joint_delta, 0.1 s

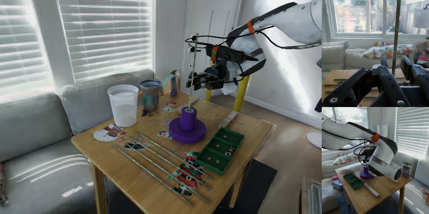R joints 1 14 -36 -116 84 71 51, 560 -26 191, 27 96 0, 96 -27 0, 28. Camera 380 534 424, 41 -77 -48, -88 -48 2

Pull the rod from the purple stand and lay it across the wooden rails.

R499503501502500499499501
